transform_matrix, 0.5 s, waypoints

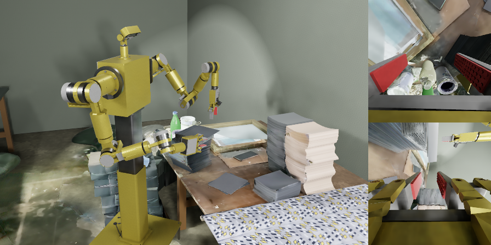R 476 -1 258, 25 94 -22, 4 22 97, 32. L 413 425 261, -1 0 -100, -4 -100 0, 83. Camera 949 -1611 987, -32 88 -34, 94 35 0
right matrix: -0.967 0.043 0.252 0.476 0.256 0.218 0.942 -0.001 -0.015 0.975 -0.222 0.258; gripper: 0.032
left matrix: 0.999 -0.036 -0.008 0.413 -0.036 -0.999 -0.002 0.425 -0.008 0.002 -1.000 0.261; gripper: 0.083

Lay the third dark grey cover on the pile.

right matrix: -0.966 0.057 0.252 0.474 0.258 0.203 0.944 0.000 0.002 0.977 -0.211 0.264; gripper: 0.033
left matrix: 0.999 -0.037 -0.008 0.413 -0.037 -0.999 -0.001 0.425 -0.008 0.001 -1.000 0.261
